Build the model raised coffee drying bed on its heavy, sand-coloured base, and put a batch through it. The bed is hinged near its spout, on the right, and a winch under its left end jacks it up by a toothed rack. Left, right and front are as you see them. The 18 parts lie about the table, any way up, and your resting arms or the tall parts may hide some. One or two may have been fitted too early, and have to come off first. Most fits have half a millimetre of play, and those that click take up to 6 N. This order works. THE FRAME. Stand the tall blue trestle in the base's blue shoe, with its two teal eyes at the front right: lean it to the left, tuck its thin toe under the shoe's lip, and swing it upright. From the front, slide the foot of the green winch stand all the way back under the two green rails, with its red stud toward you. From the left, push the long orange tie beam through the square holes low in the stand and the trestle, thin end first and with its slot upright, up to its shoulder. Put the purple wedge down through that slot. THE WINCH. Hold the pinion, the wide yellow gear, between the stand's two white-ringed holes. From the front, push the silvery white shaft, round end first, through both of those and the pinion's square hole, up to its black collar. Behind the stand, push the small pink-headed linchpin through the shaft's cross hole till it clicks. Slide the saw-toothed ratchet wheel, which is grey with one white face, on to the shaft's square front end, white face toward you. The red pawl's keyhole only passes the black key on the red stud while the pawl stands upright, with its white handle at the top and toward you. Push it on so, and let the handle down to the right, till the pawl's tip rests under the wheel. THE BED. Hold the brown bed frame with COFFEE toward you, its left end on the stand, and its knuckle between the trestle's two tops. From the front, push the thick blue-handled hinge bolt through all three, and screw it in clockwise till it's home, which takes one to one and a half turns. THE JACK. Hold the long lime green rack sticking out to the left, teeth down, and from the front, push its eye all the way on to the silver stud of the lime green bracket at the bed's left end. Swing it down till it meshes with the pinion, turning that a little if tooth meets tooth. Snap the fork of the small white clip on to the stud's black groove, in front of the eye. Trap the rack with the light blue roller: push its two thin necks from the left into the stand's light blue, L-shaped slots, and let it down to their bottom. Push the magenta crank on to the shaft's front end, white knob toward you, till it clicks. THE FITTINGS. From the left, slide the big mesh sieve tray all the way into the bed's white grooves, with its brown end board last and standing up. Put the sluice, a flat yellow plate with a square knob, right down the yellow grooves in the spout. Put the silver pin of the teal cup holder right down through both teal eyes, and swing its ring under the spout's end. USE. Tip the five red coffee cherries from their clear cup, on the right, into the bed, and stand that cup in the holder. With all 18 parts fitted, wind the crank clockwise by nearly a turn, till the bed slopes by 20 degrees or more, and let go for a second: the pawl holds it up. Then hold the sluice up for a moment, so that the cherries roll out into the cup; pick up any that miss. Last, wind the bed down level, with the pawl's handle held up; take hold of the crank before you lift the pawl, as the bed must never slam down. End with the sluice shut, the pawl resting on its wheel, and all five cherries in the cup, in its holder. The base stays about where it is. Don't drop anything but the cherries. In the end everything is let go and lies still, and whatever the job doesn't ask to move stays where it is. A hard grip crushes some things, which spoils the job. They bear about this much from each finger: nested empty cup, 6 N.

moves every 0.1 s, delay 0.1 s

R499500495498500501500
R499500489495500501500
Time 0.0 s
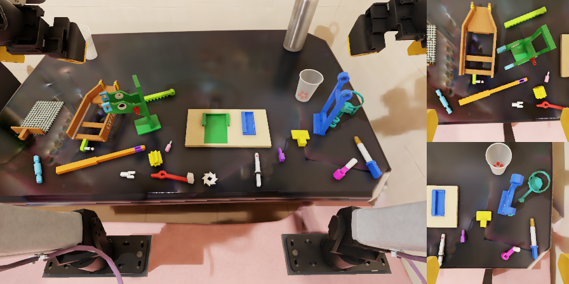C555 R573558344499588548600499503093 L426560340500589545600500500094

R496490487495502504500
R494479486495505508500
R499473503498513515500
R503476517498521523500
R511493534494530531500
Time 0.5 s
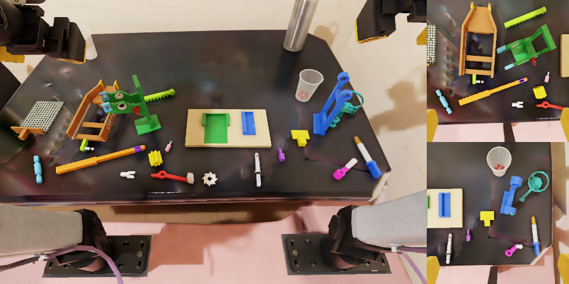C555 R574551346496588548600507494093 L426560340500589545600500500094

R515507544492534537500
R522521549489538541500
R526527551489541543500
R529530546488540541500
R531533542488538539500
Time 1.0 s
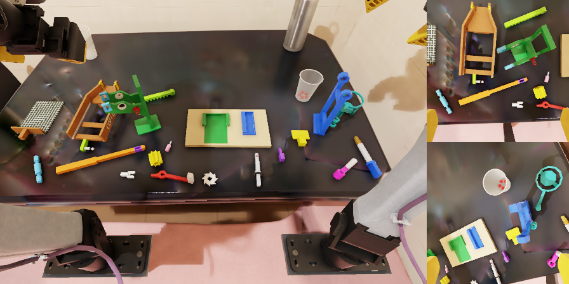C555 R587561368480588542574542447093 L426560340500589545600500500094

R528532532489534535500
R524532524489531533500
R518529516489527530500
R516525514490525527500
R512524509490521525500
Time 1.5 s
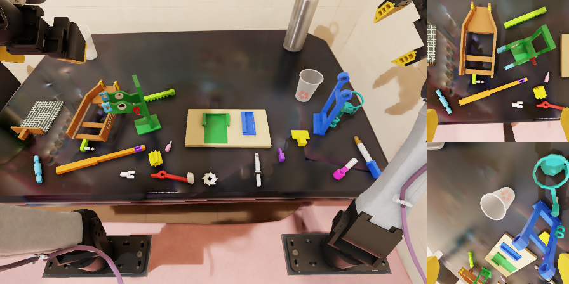C555 R600576379466585539531550419093 L426560340500589545600500500094

R510525505490519523500
R506523501490517522500
R503522499490516521500
R498525495488514521500
R496529492486513521500
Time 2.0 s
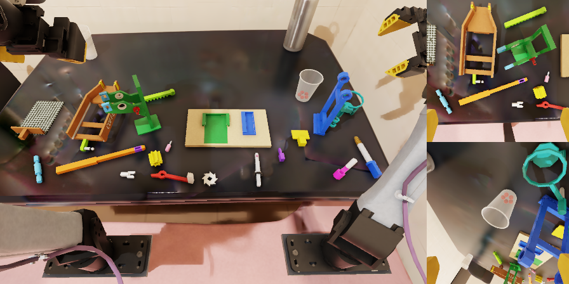C555 R605585379456582538503543410093 L426560340500589545600500500094

R489532484483512523500
R482533477480512524500
R472534469478511525500
R465530465478511524500
R463522470483509519500
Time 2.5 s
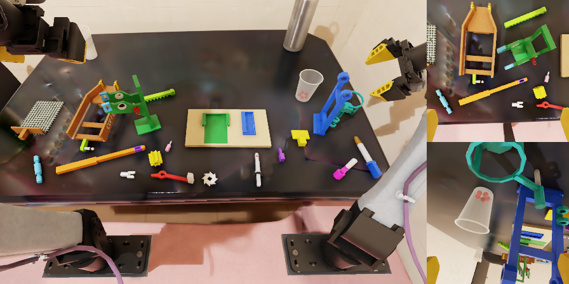C555 R598603370440577521484515402093 L426560340500589545600500500094

R465511478489508513500
R471498488495505508500
R474493493497503506500
R480489497499502505500
R485487497499502505500
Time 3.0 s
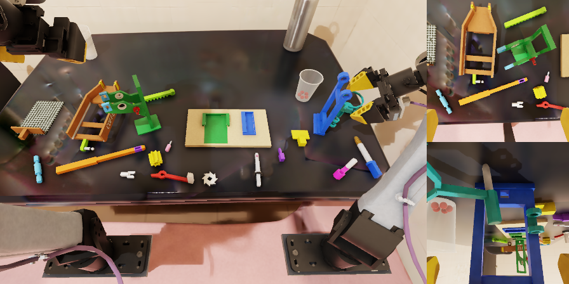C555 R590611363434573516479502402093 L426560340500589545600500500094

R489485497499502504500
R491484497500502504500
R490484496499502504500
R490484496499502504500
R491485496499502504500
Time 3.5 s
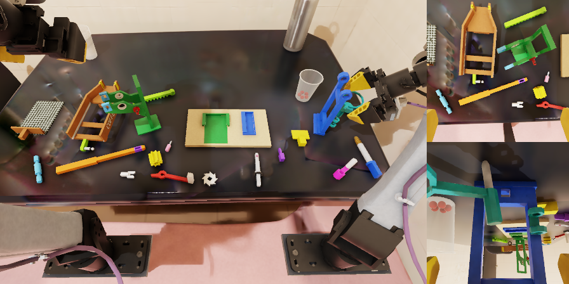C555 R589610364434573517478503403093 L426560340500589545600500500094

R492490495498501504500
R493496494497500504500
R495500494496500503500
R497501496497500502500
R498501498
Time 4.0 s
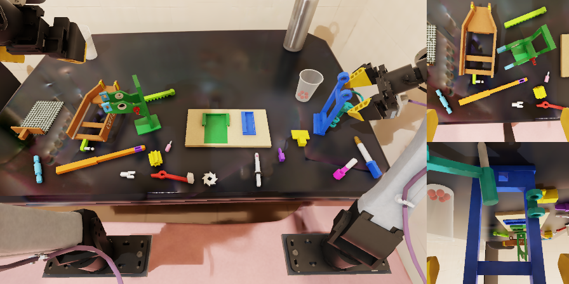C555 R587607363432571518477502403093 L426560340500589545600500500094

hold
hold
hold
R501502500
hold
R501502500
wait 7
R501505504501501499500
R501509509503502498500
R493516510503502498500
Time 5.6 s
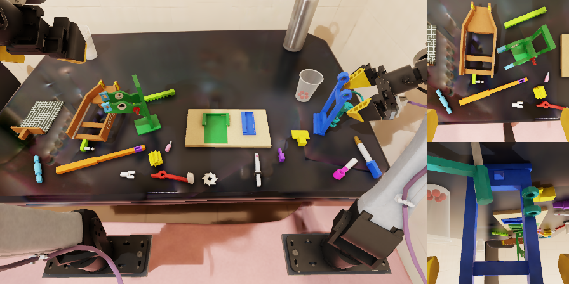C555 R587608362431571516476499403093 L426560340500589545600500500094

R486522512503501498500
R482519509503499499500
R484513508504499499500
R493504509505500498500
R499499509506501498500
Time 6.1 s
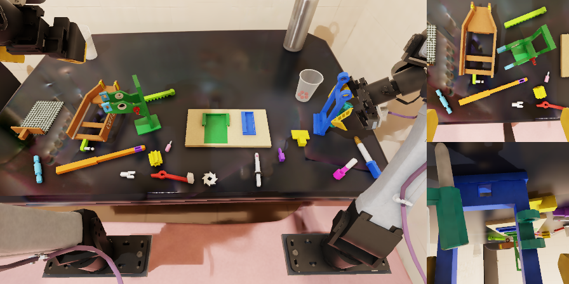C555 R579617361429570512478494403093 L426560340500589545600500500094

R503495510506501497500
R503494509506501497500
R503494509506500497500
R503494508506500497500
R502494507506500498500
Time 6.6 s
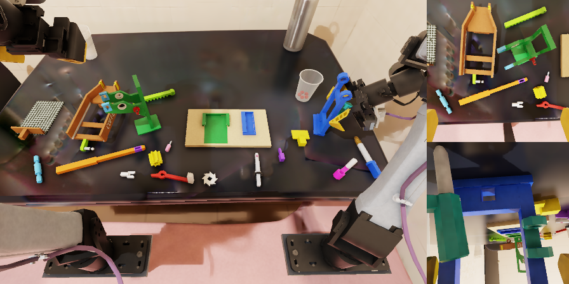C555 R580617362430570513477496403093 L426560340500589545600500500094

R501494506504500498500
R501496504
hold
hold
hold
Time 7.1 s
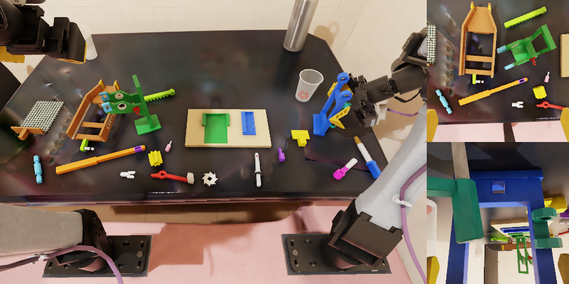C555 R580615364431571516477500403093 L426560340500589545600500500094

hold
R501500501500500500460
R501500501500500500460
R501500501500500500460
R501500501500500500460
R501500501500500500460
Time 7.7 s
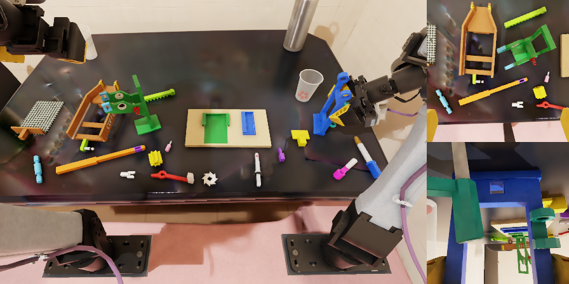C555 R580615364431571516477500403076 L426560340500589545600500500094

R499497498499500501490
R497495494497500502490
R497485494497500502490
R497476494497500502490
R498473496498500501490
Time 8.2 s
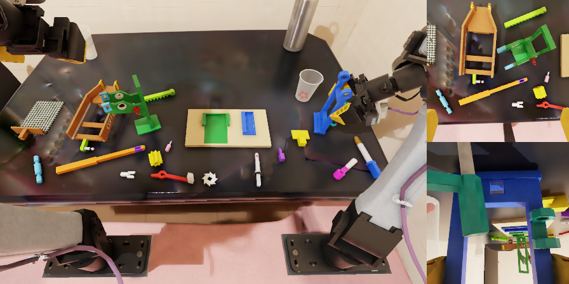C555 R580613365431571517477501403076 L426560340500589545600500500094

R498474496499500501490
R497481494
R496486493
R496489492
R496490492
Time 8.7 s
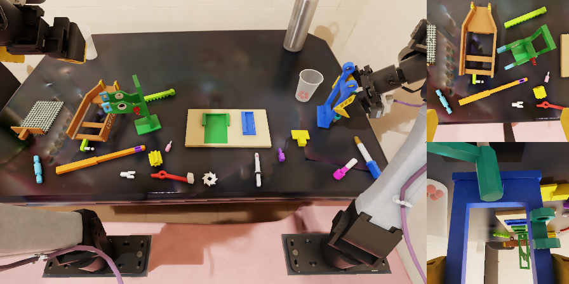C555 R581609366432571517477502403076 L426560340500589545600500500094

R496490493
R497491494
R498494496
R499497498
hold
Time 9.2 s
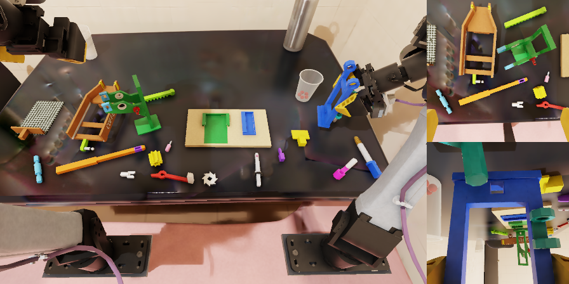C555 R580607364431571516477499403076 L426560340500589545600500500094

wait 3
R499498498499500501490
R498495496498500501490
R497489498
R497484502498501499490
R489484506499500497490
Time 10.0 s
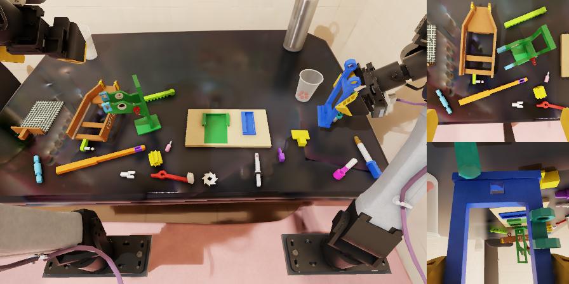C555 R580604364431571515477499403076 L426560340500589545600500500094

R480487509498500495490
R463493511496498493490
R454498514496497491490
R443503514497496489490
R437507513499496488490
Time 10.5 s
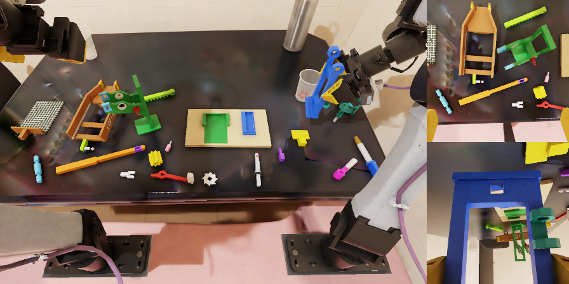C555 R563598367433574509484497401076 L426560340500589545600500500094

R432510507500496488490
R431511503501496489490
R439512502504497490490
R447514503506497492490
R464520504506499493490
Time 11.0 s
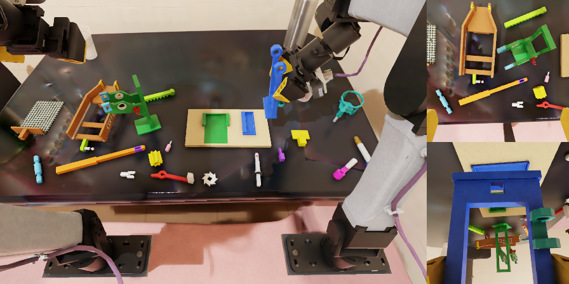C555 R531598363439579499498497400076 L426560340500589545600500500094

R475526505506499494490
R490529505504501495490
R499529505502502495490
R504521508503502496490
R504516509504502496490
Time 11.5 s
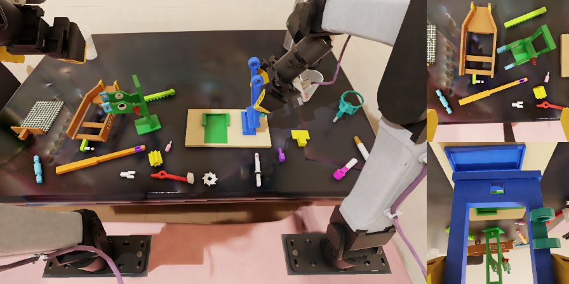C555 R525604361440580497500496400076 L426560340500589545600500500094

R504514510504502496490
R504513509504502496490
R504513508504502496490
R504513508504501496490
R503510508503501497490
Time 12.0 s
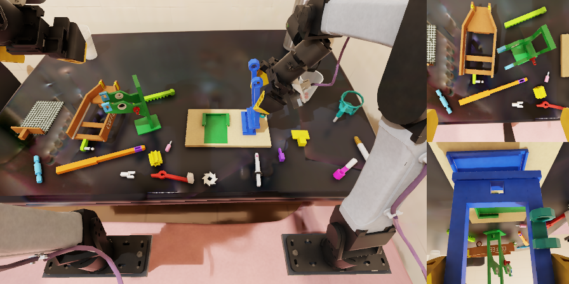C555 R525606361442581498499497400076 L426560340500589545600500500094

R501505508504501498490
R500503506
R500503502
hold
hold
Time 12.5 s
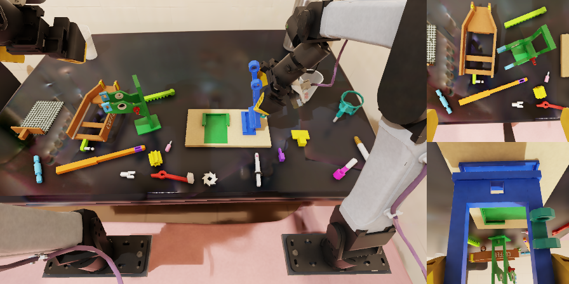C555 R526607363443582502498501400076 L426560340500589545600500500094

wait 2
R499501501500500501490
R499502504502500502490
R499505504502500503490
R499508503501500503490
R499508502501500504490
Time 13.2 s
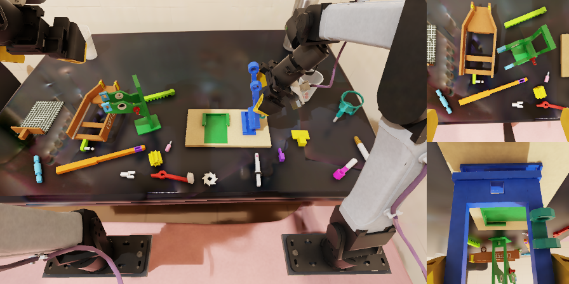C555 R526609363443582502498501400076 L426560340500589545600500500094

R499506503501500504490
R499506501500499504490
R499505500499499504490
R499507498498499504490
R499508497497499504490
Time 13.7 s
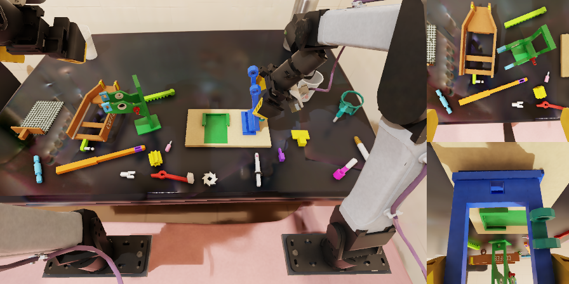C555 R526611363443582502498502400076 L426560340500589545600500500094

R498507498498499504490
R499506499498499504490
R499506499498499504490
R499506498498499503490
R500506499498499503490
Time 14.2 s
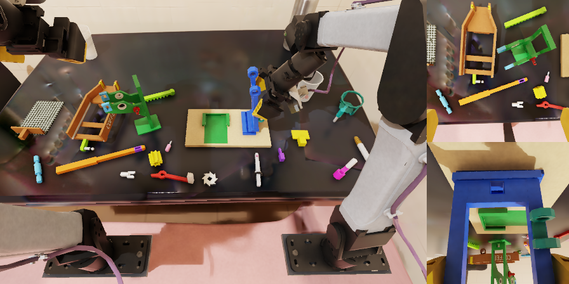C555 R525611363442582503498502400076 L426560340500589545600500500094

R500506498497499503490
R500506498497500502490
R500506499498500502490
R500506499
R500506498
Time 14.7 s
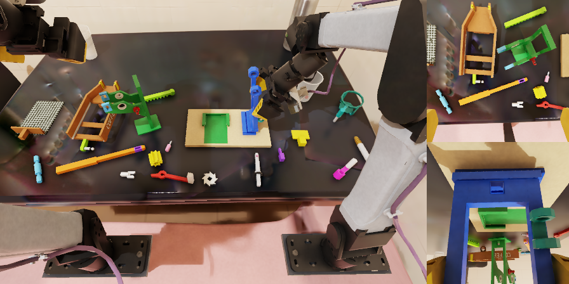C555 R525611363440580502498502400076 L426560340500589545600500500094

R500505498
R500505498
R500505498
R501505498
R499505499
R497505499
R494505499
R492504499498500499490
R490504498498499499490
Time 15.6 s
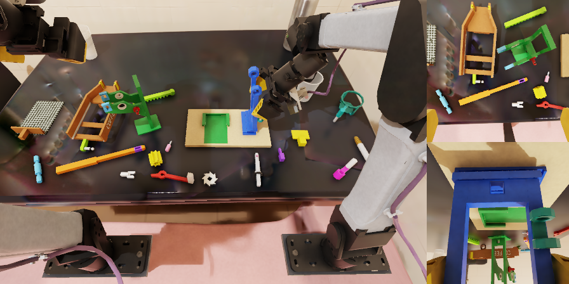C555 R525611363439579502498502400076 L426560340500589545600500500094

R490504498
R488503498498499501490
R485501498498498502490
R483501497498498503490
R481500497498498504490
R478499497498497505490
R477498497498497505490
R476498496498497506490
R474498496498496506490
R474498496498496506490
R475498495498496506490
R475498496498497506490
R475498496498497506490
R475498495498497506490
R475498495497497506490
R475498495497497506490
R475498495497497506490
R475497496498496508490
R475496496498496510490
R476496496498496512490
R477496496498496513490
R480497496499496515490
R482498495499496516490
R483498495499496515490
R484499496498496513490
R485500496498497511490
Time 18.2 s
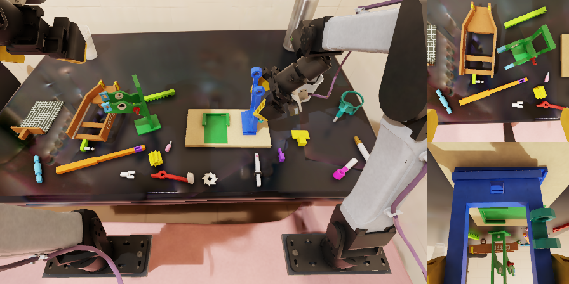C555 R526611363434575503499502400076 L426560340500589545600500500094

R487501496497498511490
R488502496497498510490
R487502497497498508490
R486502497497498507490
R486502497498498506490
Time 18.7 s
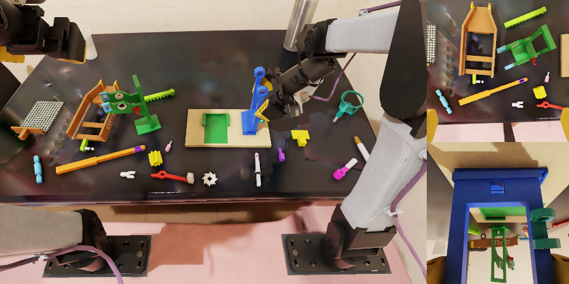C555 R527611363430572502498502400076 L426560340500589545600500500094

R485502497498498506490
R485502497498498506490
R485502497498498506490
R485502496497498506490
R485502496497498506490
R490502495497498503490
R494502494497498501490
R500500497498500498490
R506497499498502496490
R503498498497502491490
R499499496496501487490
R495497496497500486490
R492495496498500486490
R494496496498500489490
R496497496498500492490
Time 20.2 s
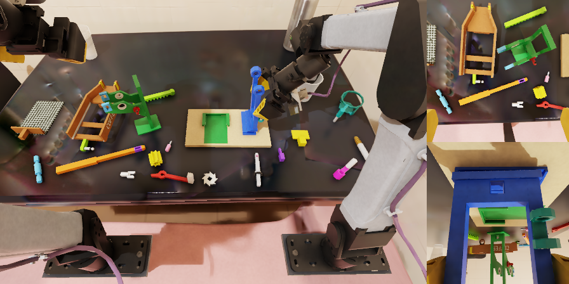C555 R525611363436577501500502400076 L426560340500589545600500500094

R497497496498501494490
R498497496498501495490
R498497496498501495490
R498497496498501495490
R498497496498501495490
R498497496498501495490
R500496494497501495490
R501495493496501495490
R502492495497502495490
R503489496498502495490
R503489496498502495490
R502489496498502495490
R502489496498502495490
R503489496498502495490
R503489496498502495490
R503489496498502495490
R502490497499502496490
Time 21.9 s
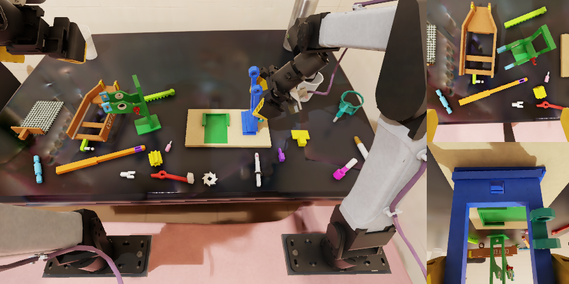C555 R526611363439579500499499400076 L426560340500589545600500500094

R502490499
R501490500
R500490501
R499489504504499501490
R498490505505499502490
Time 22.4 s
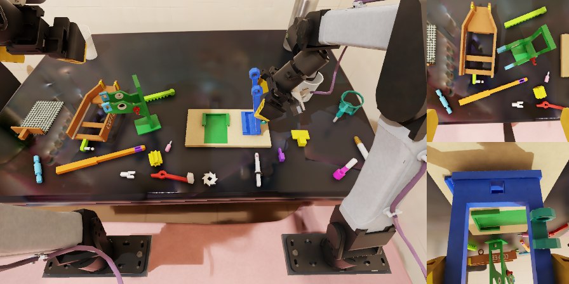C555 R527610361442581499498497400076 L426560340500589545600500500094

R498494505504499502490
R498498503
R498501503
R498501503
R498501502
R498501502
R498501502
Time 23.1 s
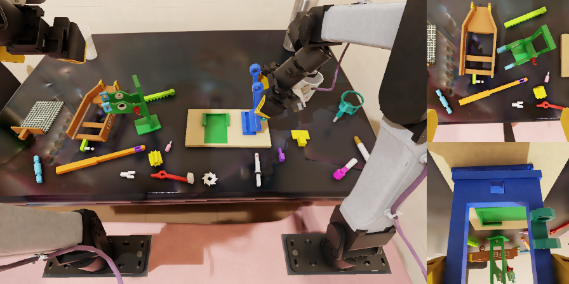C555 R526608362442581500498499400076 L426560340500589545600500500094

R498501502
hold
hold
R500502499
R500502498
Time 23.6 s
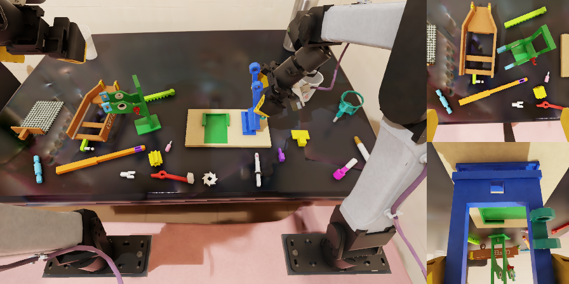C555 R526608363441580502498501400076 L426560340500589545600500500094

R500502498
R501503498
R500509496497500500490
R499515493495500501490
R498517495496500501490
R496516498498499500490
R496516500
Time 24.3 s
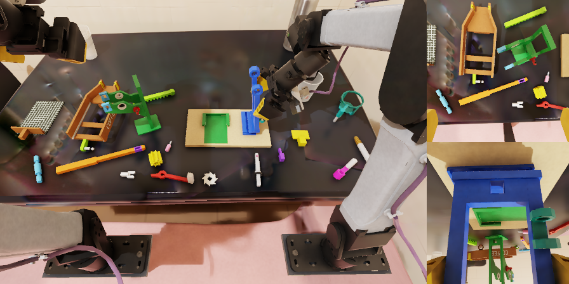C555 R526610361440580500499499400076 L426560340500589545600500500094

R496517500498499500490
R498519498497500500490
R501520497495501500490
R502514500497501499490
R502507502498501498490
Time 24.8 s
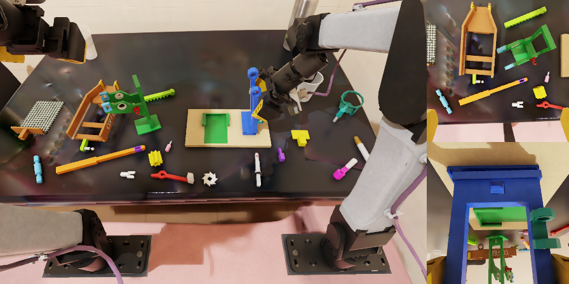C555 R525611362439579501499501400076 L426560340500589545600500500094

R502508502
R502508502
R502508503
R502508503
R502508503
R502507503
R502507503
R502507502
R502507502
R502507501
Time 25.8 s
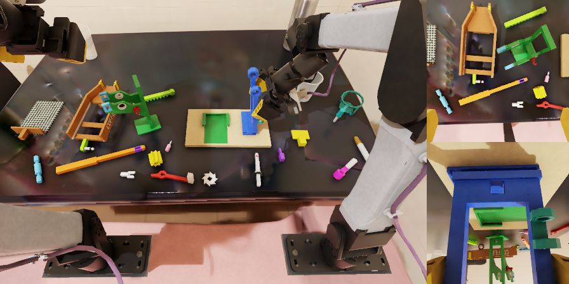C555 R525611362439579501499500400076 L426560340500589545600500500094

R502507501
R503505502
R503504503500500498490
R503503506501500498490
R503503508503500498490
R503502510504500498490
R503502511505500498490
R503502511505500498490
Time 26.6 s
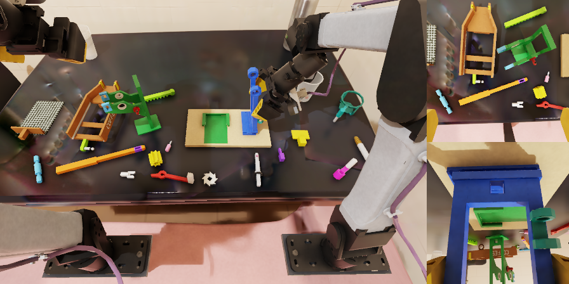C555 R525611362439579500498499400076 L426560340500589545600500500094

R503502511505500498490
R502503508503500498490
R501505505502500498490
R501506503501500498490
R501507501500500498490
R501507501
R501507501
R501507501
R501507501
R500506501
R500506501
R500506501
R500506501
R502506500498500498490
R503506499497500498490
R504505504498501498490
R505503508
R505502511502501498490
R504501514505501498490
R504500517508500498490
